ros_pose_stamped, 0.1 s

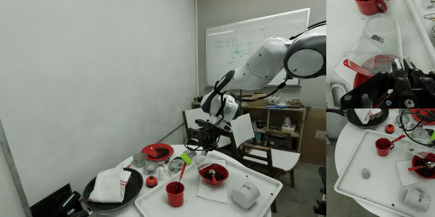R 668 -203 175, 25 38 -89, 80 -60 -3, 6. Camera 396 561 647, 55 -80 -24, -83 -55 -6
pose: {position: {x: 0.6684, y: -0.2033, z: 0.1750}, orientation: {x: -0.872, y: -0.430, z: -0.202, w: 0.117}}
gripper: {position: 0.0055}

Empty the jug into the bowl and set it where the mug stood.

pose: {position: {x: 0.6831, y: -0.2054, z: 0.1635}, orientation: {x: -0.875, y: -0.421, z: -0.208, w: 0.122}}
gripper: {position: 0.0005}
